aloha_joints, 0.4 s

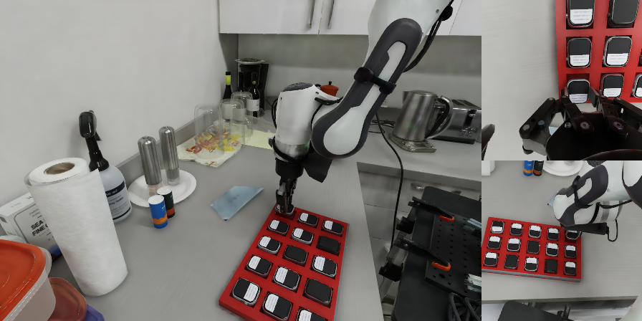R joints 5 29 9 -131 -16 157 16, 491 145 42, -3 -1 -100, -21 98 0, 41. Camera 248 645 483, 56 -67 -48, -76 -65 2
[0.088, 0.501, 0.160, -2.290, -0.273, 2.747, 0.275, 0.47]

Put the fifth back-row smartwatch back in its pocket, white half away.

[0.099, 0.501, 0.147, -2.326, -0.306, 2.814, 0.285, 0.01]
